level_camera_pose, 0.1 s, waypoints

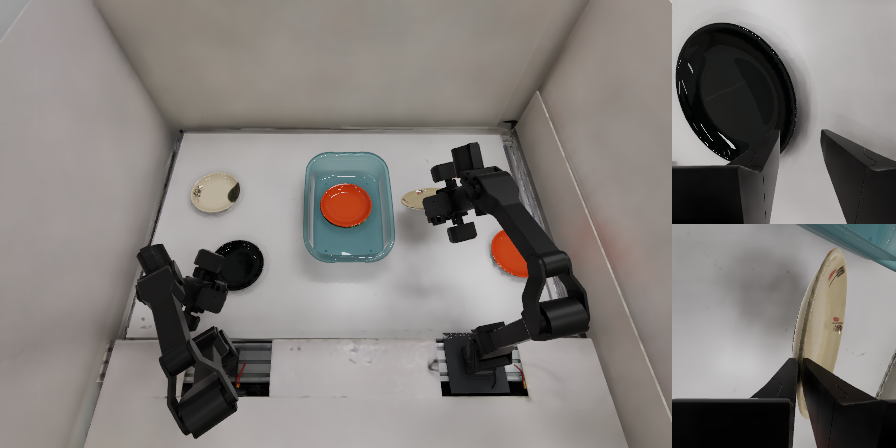R 270 787 493, -11 91 40, -24 -41 88, 3. L -313 883 310, 15 92 36, -36 39 -85, 27. Camera 948, 0 87 49, 100 0 0
R567697373489591540476459588003 L422721327515592536464539415027

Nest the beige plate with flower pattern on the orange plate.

R552687378489591541477458588000 L422721327515592535464538415027
